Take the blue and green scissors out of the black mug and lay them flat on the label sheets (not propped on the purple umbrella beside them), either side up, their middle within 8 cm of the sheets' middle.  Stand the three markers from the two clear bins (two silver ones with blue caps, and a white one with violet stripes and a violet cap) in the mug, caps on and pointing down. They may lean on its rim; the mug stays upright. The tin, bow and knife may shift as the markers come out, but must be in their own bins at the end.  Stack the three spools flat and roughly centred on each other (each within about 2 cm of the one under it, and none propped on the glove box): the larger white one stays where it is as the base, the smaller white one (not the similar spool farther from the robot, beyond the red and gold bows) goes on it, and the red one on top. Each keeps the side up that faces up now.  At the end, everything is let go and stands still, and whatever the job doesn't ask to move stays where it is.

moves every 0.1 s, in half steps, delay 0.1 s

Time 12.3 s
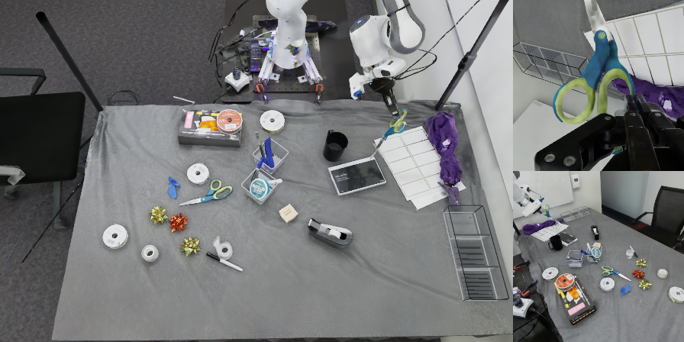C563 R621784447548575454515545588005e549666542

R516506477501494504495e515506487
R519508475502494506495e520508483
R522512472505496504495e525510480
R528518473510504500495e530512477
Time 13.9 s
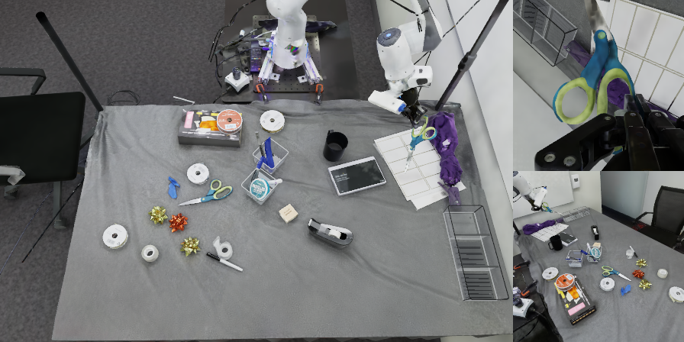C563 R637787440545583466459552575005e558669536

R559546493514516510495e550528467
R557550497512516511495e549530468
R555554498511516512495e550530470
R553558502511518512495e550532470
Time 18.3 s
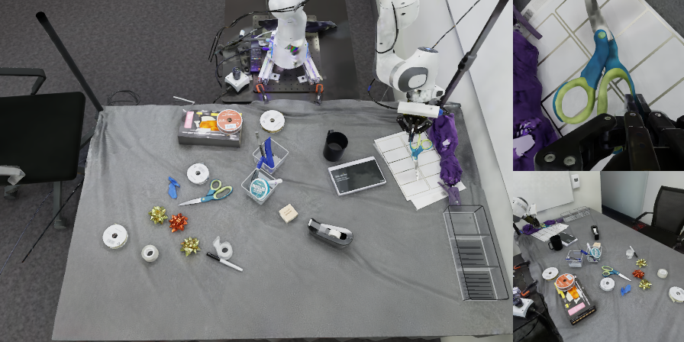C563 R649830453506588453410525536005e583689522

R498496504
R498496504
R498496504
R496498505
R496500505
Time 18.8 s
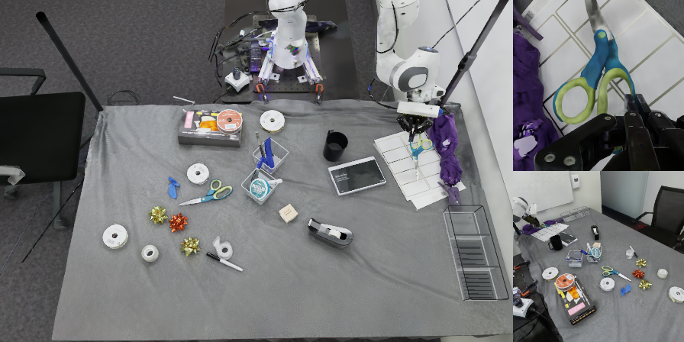C563 R649829453506588453411526537005e582688522

R495500503
R495500503
R497500502
hold
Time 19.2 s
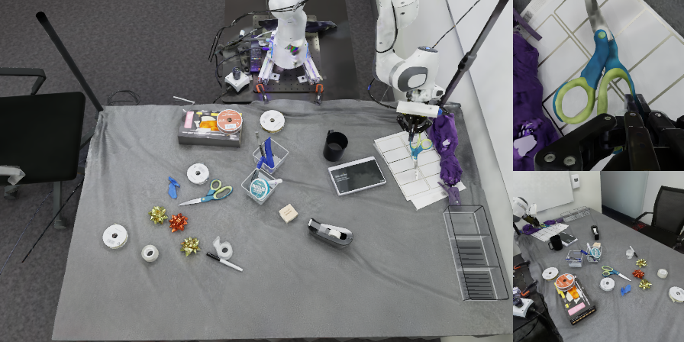C563 R649829453506588454411526538005e582688522

hold
hold
hold
hold
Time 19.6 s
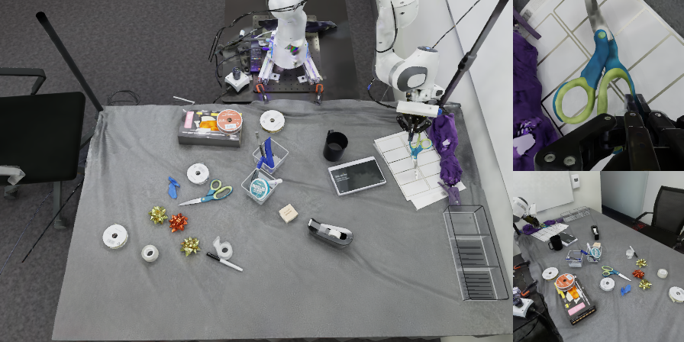C563 R649829453506589454411526537005e582688522

hold
R500512500
R502526499
R502542499
R503560498
R504570495
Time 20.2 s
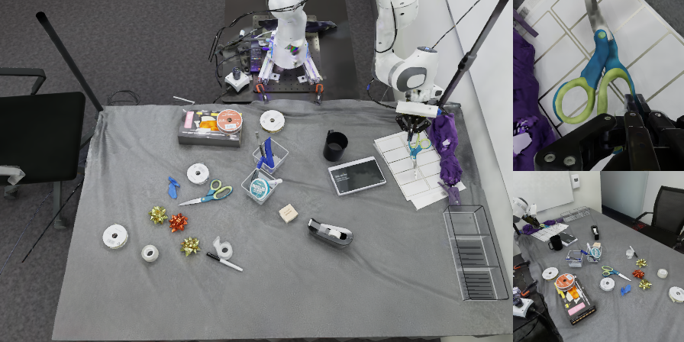C563 R648831454506589455411525537005e583689522

R508574490
R513564484
R517552483494500499495
R519538482493500497495
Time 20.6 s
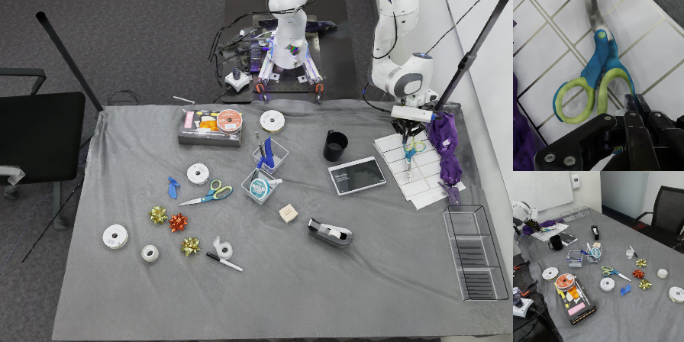C563 R646839455505590457411524538005e586693520

R519528482493500497495
R517520483493500497495
R516518484494500499495
R516516484494498499495
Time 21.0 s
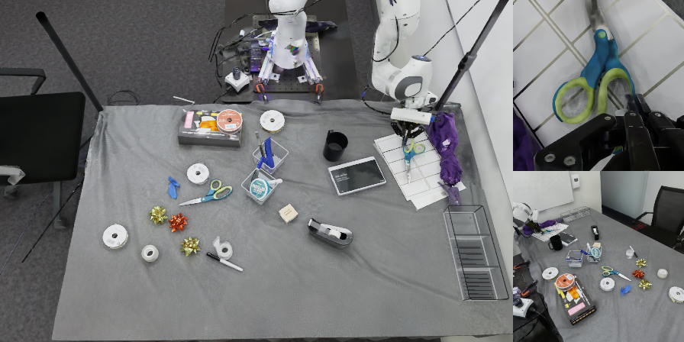C563 R647841455505590456411524539005e587695520

R514516485494498499495
R514516485494498499495
R512516486
R509512491
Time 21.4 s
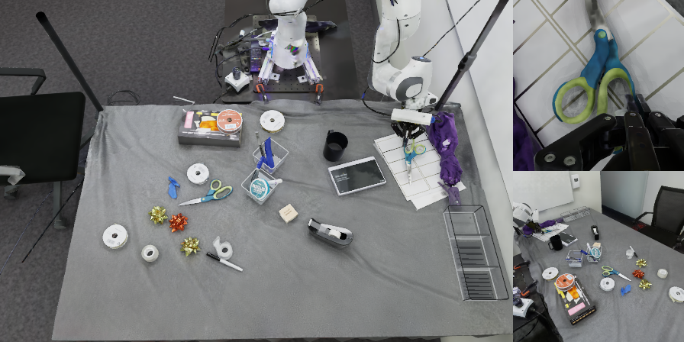C563 R648842454506589455411525537005e588696520

R507508495
R502504499
hold
hold
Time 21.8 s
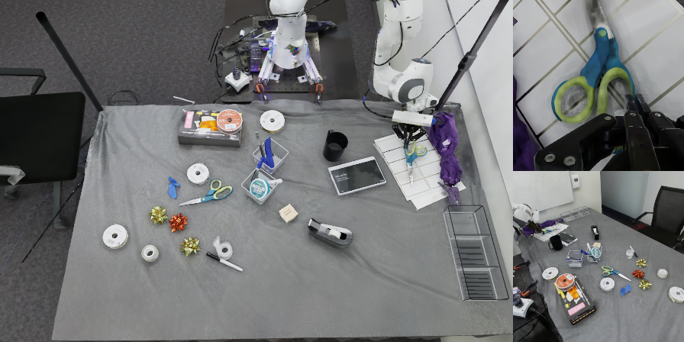C563 R649844453506589454411526537005e590698520

R497496502500500500514
R497498502500500500514
R497498502500500500513
R497498502
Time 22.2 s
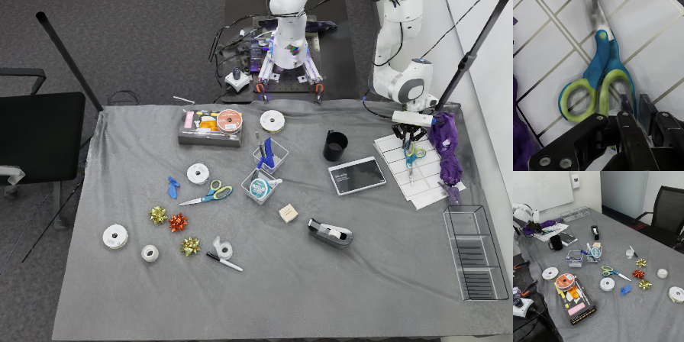C563 R649844453507589454411526537017e590698520

R497498502
R497498502
R497498502
R497498502
R497498502
R497498502
R497498502
R497498502
R498498501
R498496501
R498496501
R498496501
R498496501
R500496500
R500496500
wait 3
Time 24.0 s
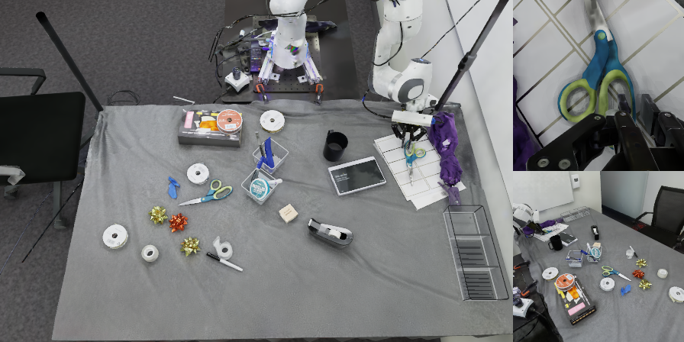C563 R649843453507589454411526537019e590697520

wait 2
R500486500
R498470501
R485446496503506500500
R470428492504510502500
R434416478508518501514
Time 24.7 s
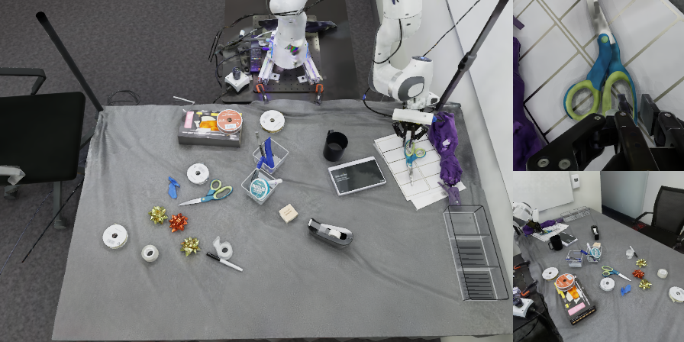C563 R649839453507588454411527538019e588695520

R406408470513524501514
R369414460517534500511
R343422453520540498500
R330430453523544498500
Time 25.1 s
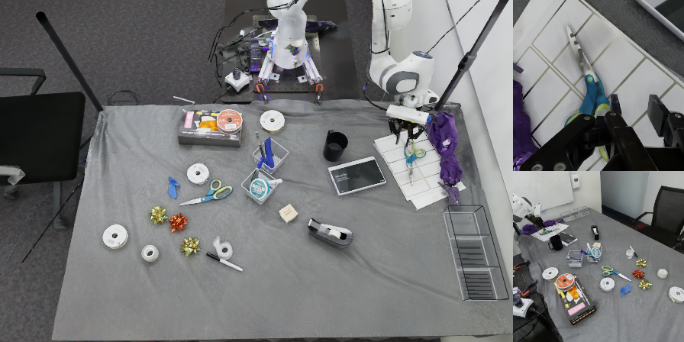C563 R636827446502591458418526551033e576685520

R327436455523546498500
R328442457523548501500
R334448458523548501500
R335460456521548502500
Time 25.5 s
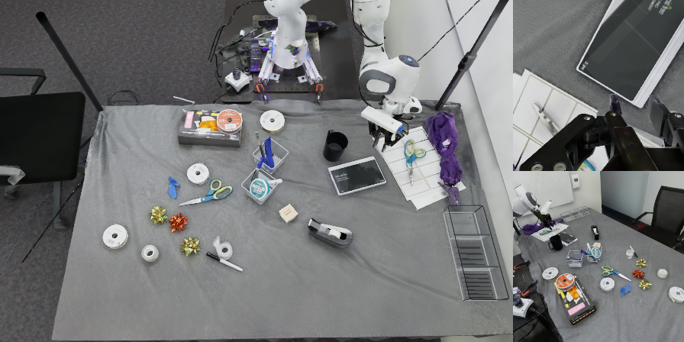C563 R610818437493594467434521573033e561677519

R339470454520548501500
R339482451518548502500
R339490447517548503500
R338494442516548506500
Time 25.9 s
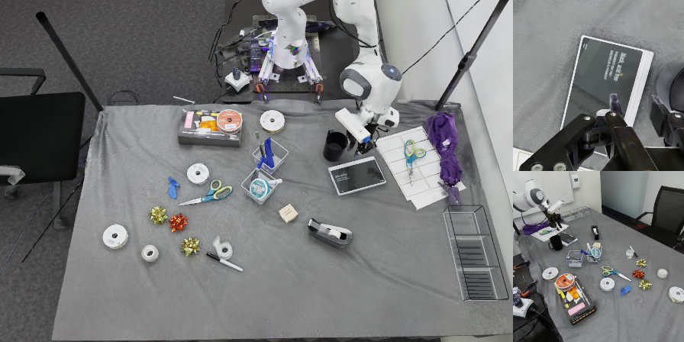C563 R584813429485596478456513589033e552674520

R339494434515550507500
R342494427513550508500
R343496422513550508500
R346506420511548509500
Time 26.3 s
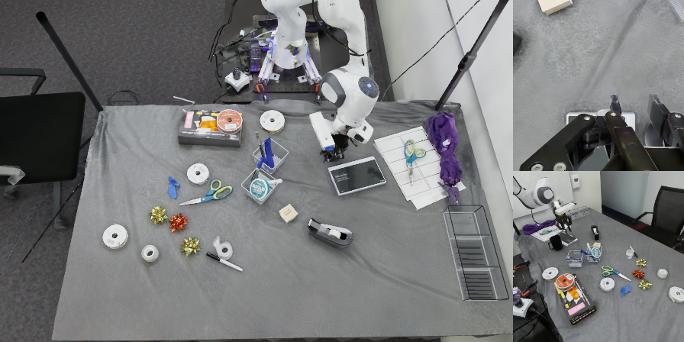C563 R557811422477597488480507598033e547675517

R350512417512548511500
R370522425511542509500
R390530430509538509500
R427536444506528505500
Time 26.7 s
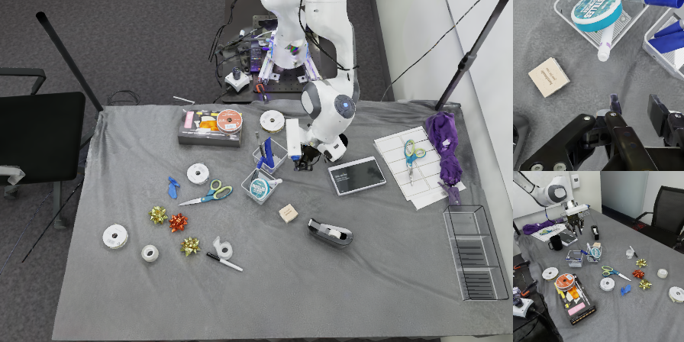C563 R533809414470595498502502600033e544678511

R452540456505520504500
R480534468506512501500
R496526476504508499500
R503518481504506499500
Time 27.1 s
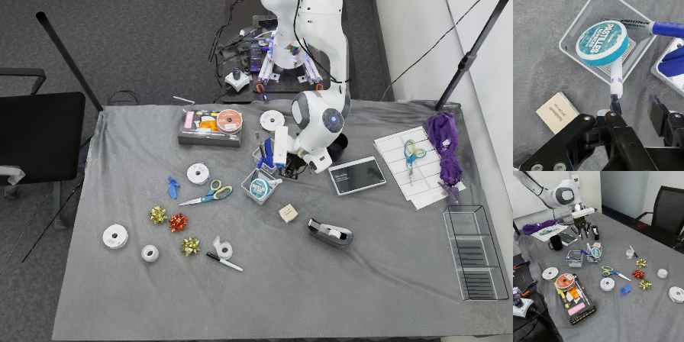C563 R524812410467594502511501599033e543682506

R505512482503506498500
R506512484503504498500
R506512484
R505512487
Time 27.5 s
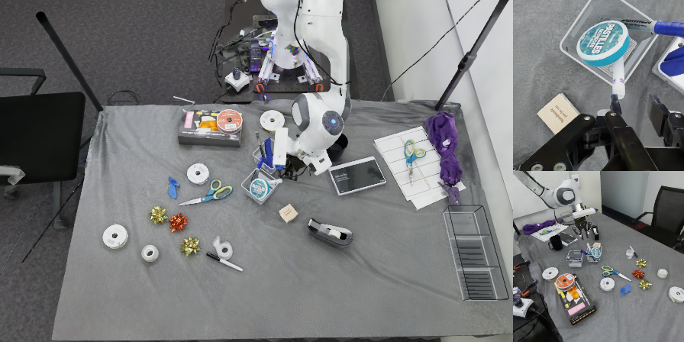C563 R524813409467594503512501599033e543683504

R505512489
R503508493
R502502496
hold
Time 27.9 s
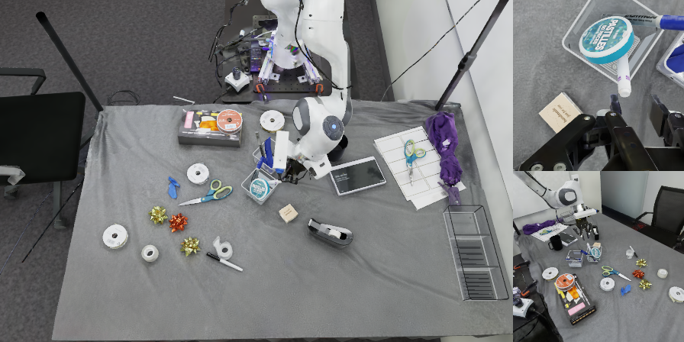C563 R524815407468594505514500599033e544685502

R500496503
R500496503
R501496504
R501496504
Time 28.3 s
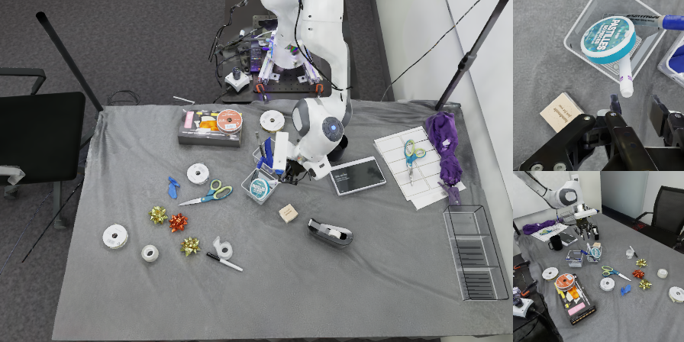C563 R524815407468595505513500599033e544685502

R501496504
R501496504
R501496504
R501496504
R501496504
R501496504
R501498504
R502500506
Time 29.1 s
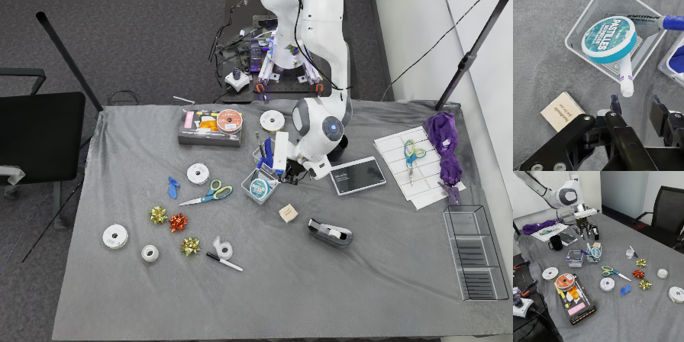C563 R524814406468595504513500599033e544685502

R500500507
R501502504
hold
hold
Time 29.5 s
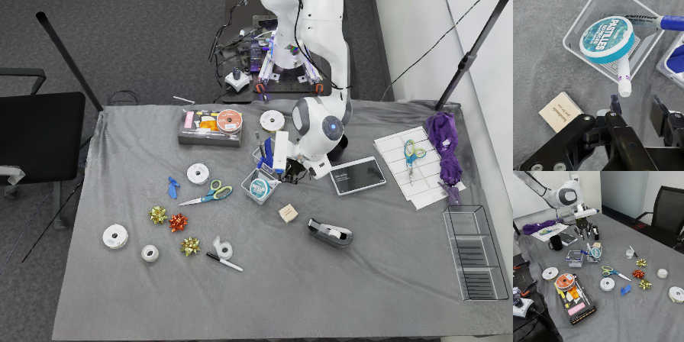C563 R524814407468595505513500599033e544685502

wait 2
R496510498
R493520497500502500500
R488534496
R483546493498504501500
R480556489
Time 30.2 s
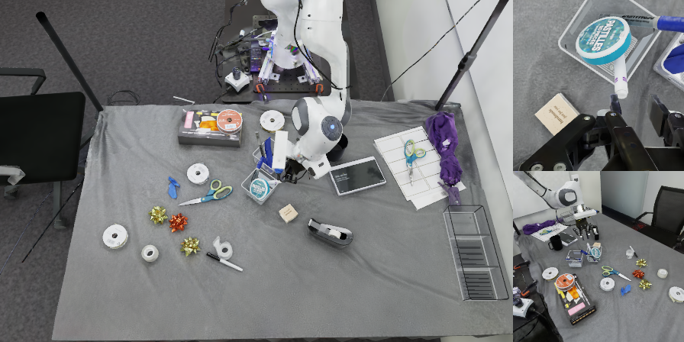C563 R524815408468595506514499599033e543685502

R480564485
R482560485
R485554486
R487542485
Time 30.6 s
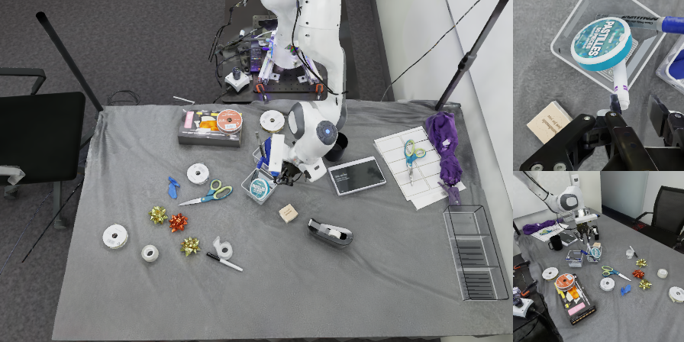C563 R521822409468595507514498599033e543687500

R490532485
R491522484
R493518483
R496516483
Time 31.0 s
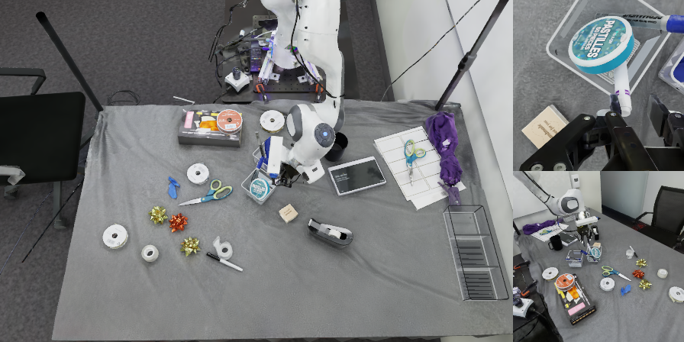C563 R521824409468595507514498599033e543689498

R496516483
R494514485
R494510487
R495506489
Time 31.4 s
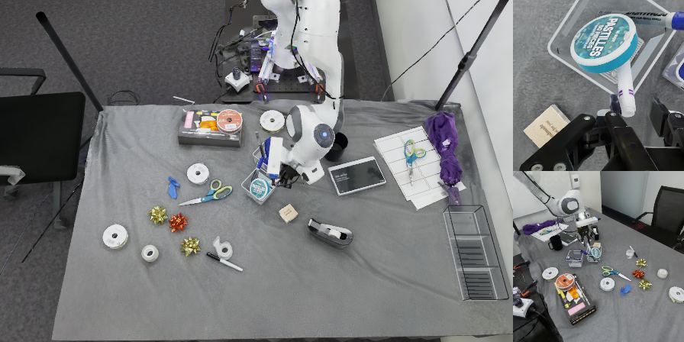C563 R521826409469595505515499599033e543690498

R496500491
R500498493
R500496497
hold
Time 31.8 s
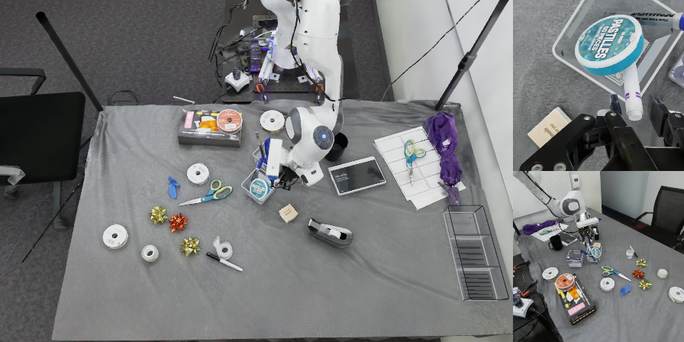C563 R520827407468595505515500599033e543691497

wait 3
R500498503
R498498504
R498498504
R498498504
R498498504
R498500504
R500498503
hold
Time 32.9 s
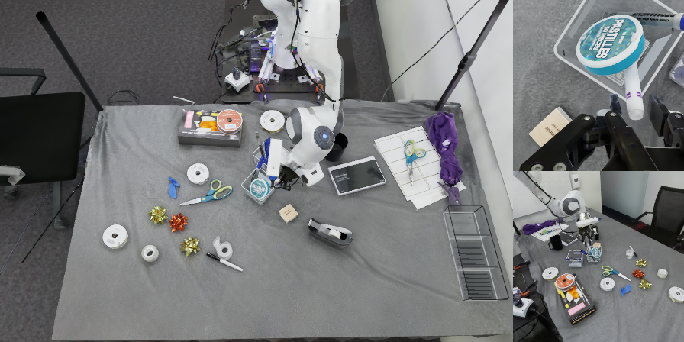C563 R520827407468595505515500599033e543691497

hold
R501498502500500500467
R501498502500500500467
R500498500500500500471
R500498500500500500481
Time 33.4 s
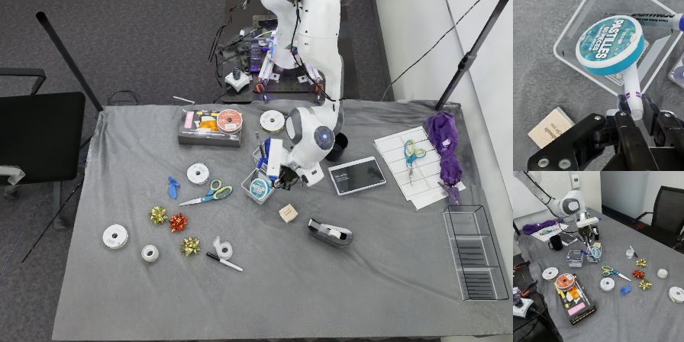C563 R520827407468594505515500599017e544691497

R500498500500500500486
R500498500500500500486
R500498500500500500486
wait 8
R501496502
R503492500
R510482500
R518476497
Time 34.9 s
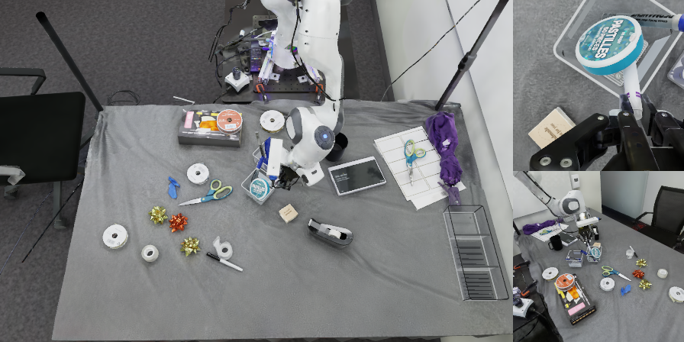C563 R520826407467594505515500599014e544690497

R534462496
R546452492
R564438490
R577428488
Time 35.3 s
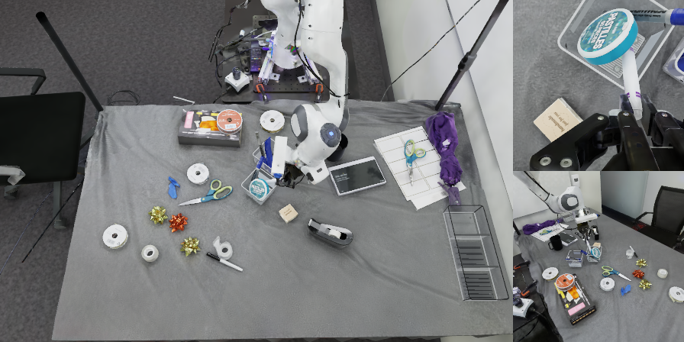C563 R524821407467594505515500599014e545688499

R585418492497508495490
R589412494494518495490
R582410506489538491490
R576412515484556487490
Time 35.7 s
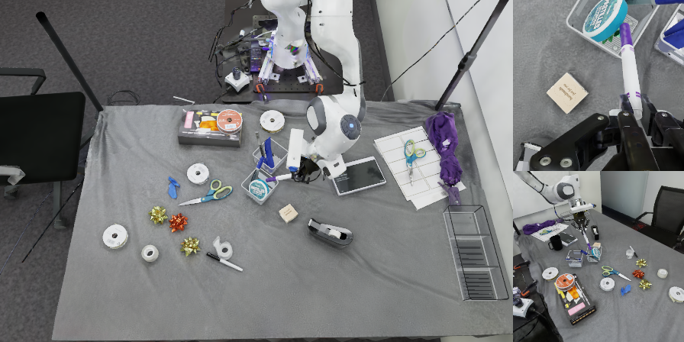C563 R535808405466594504520502598014e547684504

R565418530477580484490
R556422542473598482490
R548428552472612481490
R548434562471618479490
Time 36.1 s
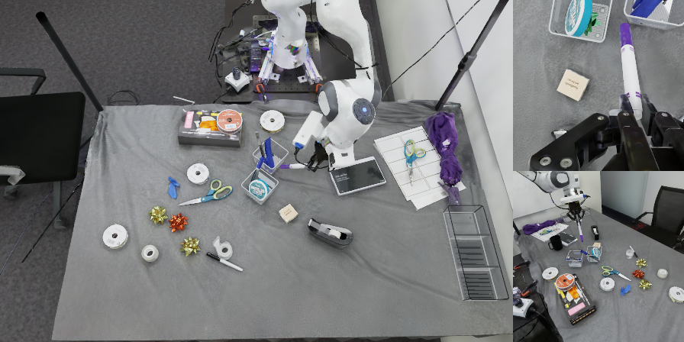C563 R544794407472596505556512582014e547678512

R549448571473622479490
R554458577475624478490
R560478585480626478490
R563494587481626477490
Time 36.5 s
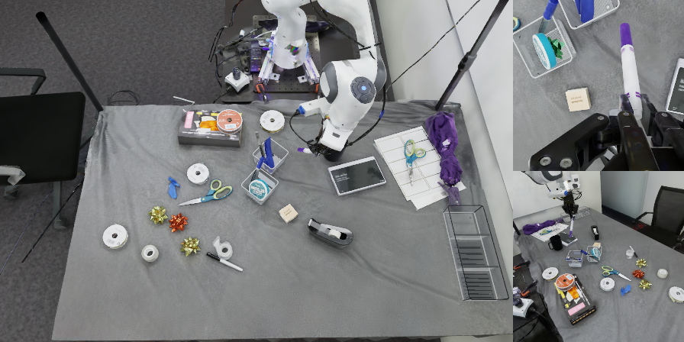C563 R550785415482598504594516531014e545672521

R565512586484624477490
R566524583485620479490
R556534573486606480490
R549538563489590481490
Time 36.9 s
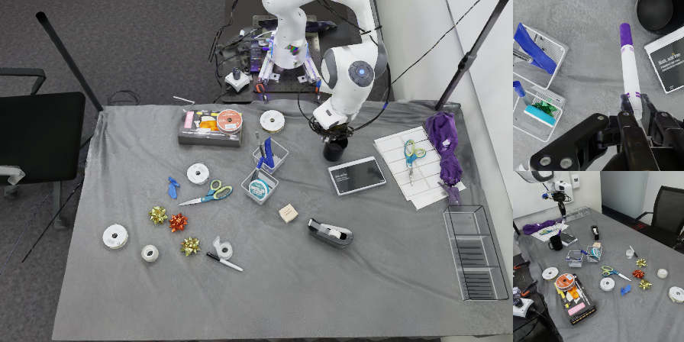C563 R559785426492600505595509470014e543668530

R536536545491566484490
R526534531492546486490
R518522515495528489490
R512514506496516491490
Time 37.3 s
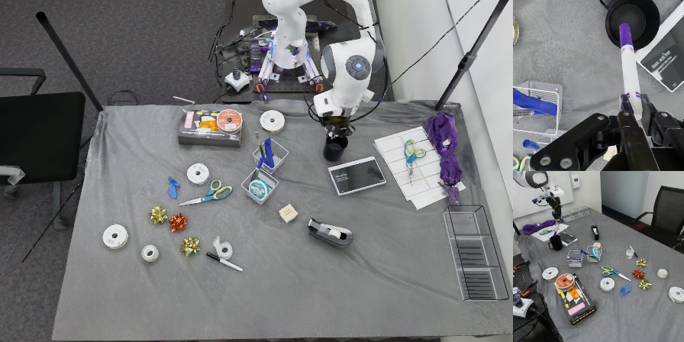C563 R563790433497600503580504440014e541667534

R511506502496508491490
R510502498494506492490
R509502499495504493490
R509502499495504493490
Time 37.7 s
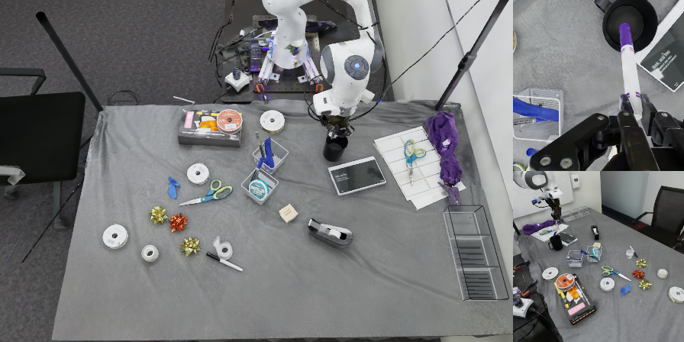C563 R564791434498600503578503437014e541667534

R508504501498502494490
R506502501
hold
hold
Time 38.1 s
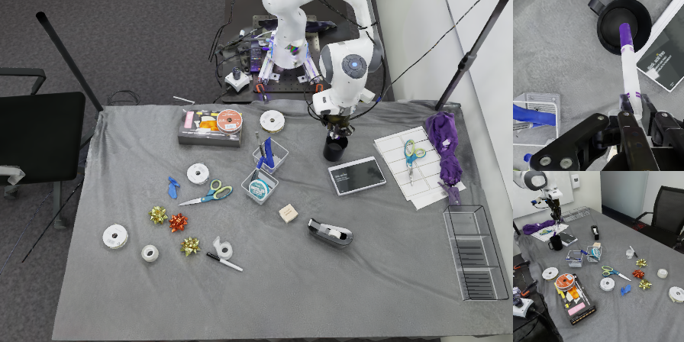C563 R565791434501600502576501435014e541667534

hold
hold
R501510502
R502518503
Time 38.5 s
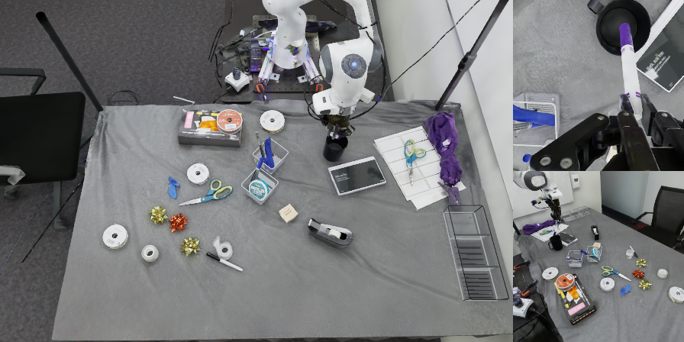C563 R565791434501600502577500436014e541667534

R506536505
R507550507
R510568508
R510580508
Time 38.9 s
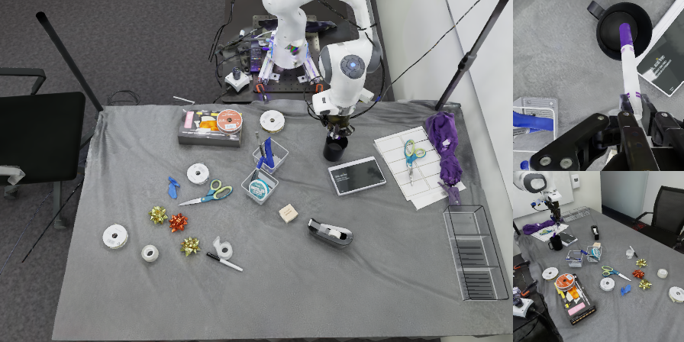C563 R566794436502600501577499436014e541667534

R511586505
R509586503
R510574500
R510562500
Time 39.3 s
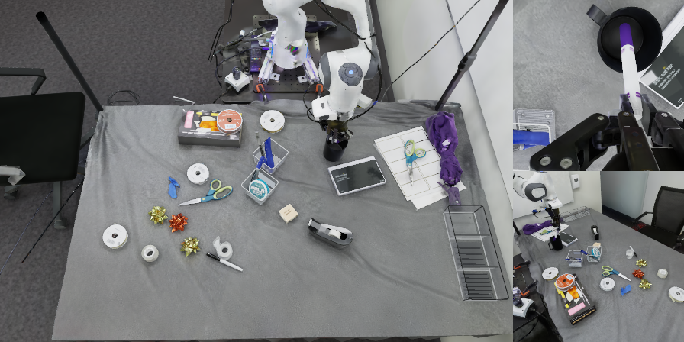C563 R567805438502600501577499436014e544668530

R510546498
R509534496
R507522495
R507516495
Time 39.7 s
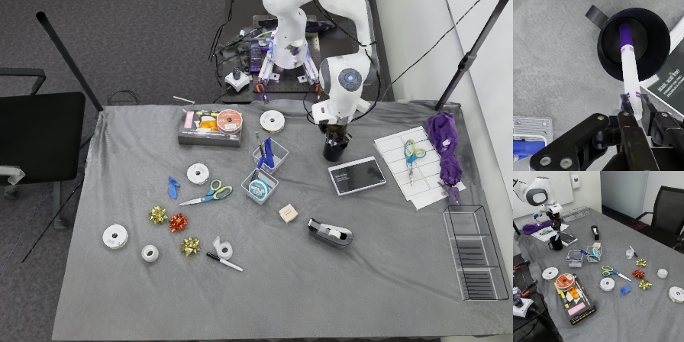C563 R567810438501600501577500436014e547670527

R507514495
R507512495
R507512495
R504512495
R503510493
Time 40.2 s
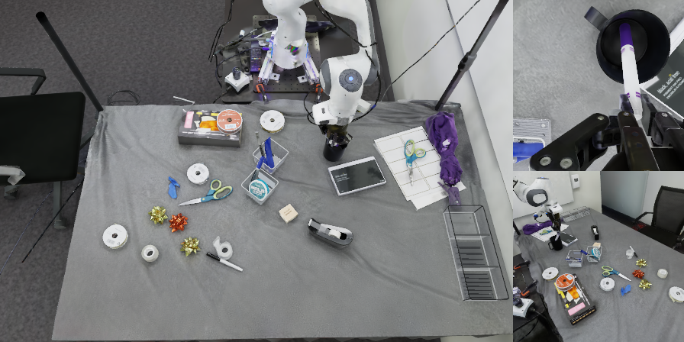C563 R568811438501600501577500436014e547670526

R500506493
R499500491
R497498492
R498496494
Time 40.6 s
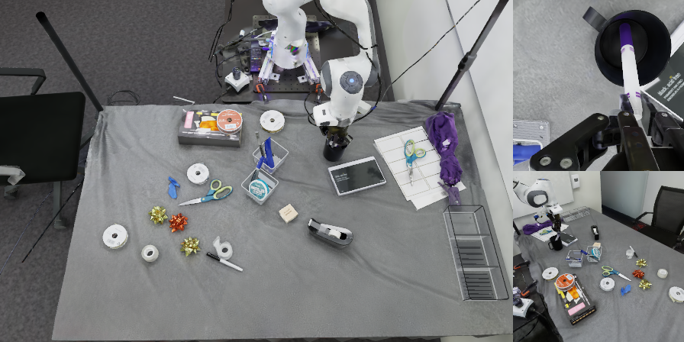C563 R568812438501600502577500436014e548671525

hold
hold
R501500504
R501500504
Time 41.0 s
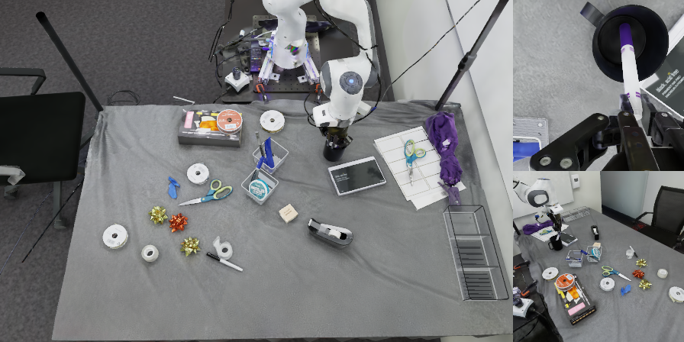C563 R568812437501600501577500436014e548671525

R499500506
R499500506
R498500504
hold
R500498503502500499516
R500498503502500499516
R500498500502500499516
R500498500500500500507
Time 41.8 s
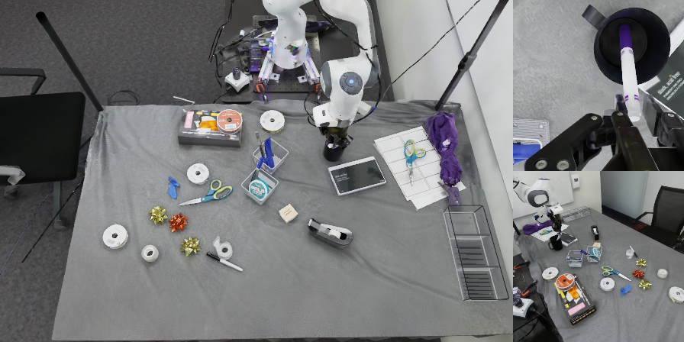C563 R568812438501600502577500436027e548671525

hold
hold
hold
hold
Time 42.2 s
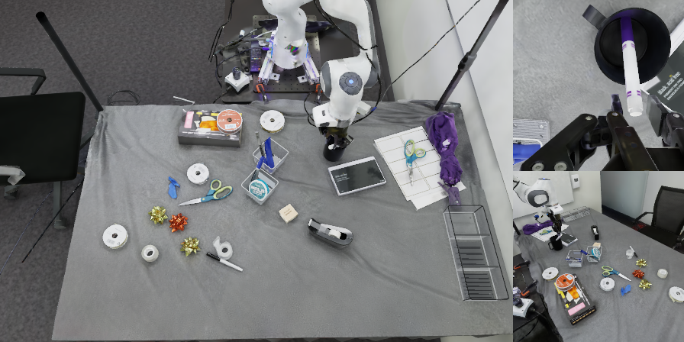C563 R568812438501600502577500436031e548671525

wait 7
R496482501500504500500
R490466502500508500500
R467452508499528498500
R443444513497546500500
R408452522496572501500
